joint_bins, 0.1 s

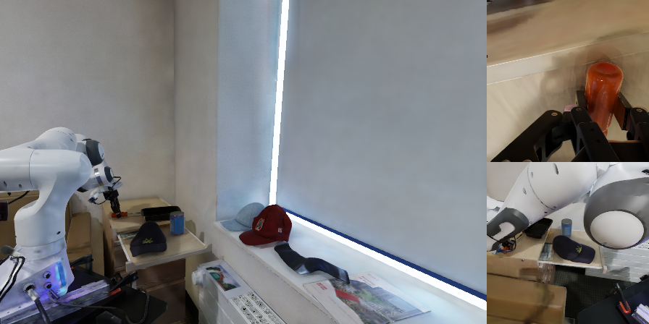R joints 48 76 -11 -49 -7 131 91, 642 502 18, 28 -11 -95, 66 74 11, 29. Camera -386 -816 546, 89 44 -13, 45 -89 3

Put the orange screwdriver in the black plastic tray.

129 121 128 122 128 127 128 1
